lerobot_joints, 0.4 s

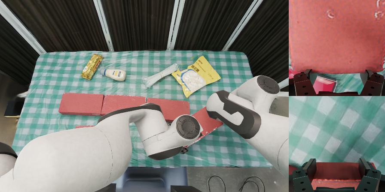R joints 4 2 -20 -146 8 147 -8, 436 -364 115, 0 7 -100, -86 -51 -4, 59. L joints -1 15 -50 -137 21 147 -54, 308 -149 104, 1 -3 -100, -85 -52 0, 59. Camera 210 -32 881, 38 3 -92, 3 -100 -2
{"right_j1.pos": 4.3, "right_j2.pos": 2.0, "right_j3.pos": -19.9, "right_j4.pos": -146.0, "right_j5.pos": 8.2, "right_j6.pos": 146.6, "right_j7.pos": -8.1, "right_grip.pos": 70, "left_j1.pos": -0.8, "left_j2.pos": 15.5, "left_j3.pos": -49.7, "left_j4.pos": -137.5, "left_j5.pos": 21.4, "left_j6.pos": 147.2, "left_j7.pos": -53.9, "left_grip.pos": 70}

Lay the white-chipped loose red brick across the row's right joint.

{"right_j1.pos": 11.1, "right_j2.pos": 0.9, "right_j3.pos": -12.9, "right_j4.pos": -146.2, "right_j5.pos": 8.6, "right_j6.pos": 145.2, "right_j7.pos": 20.4, "right_grip.pos": 70, "left_j1.pos": 20.2, "left_j2.pos": 6.8, "left_j3.pos": -55.3, "left_j4.pos": -144.1, "left_j5.pos": 5.1, "left_j6.pos": 151.5, "left_j7.pos": -9.9, "left_grip.pos": 70}
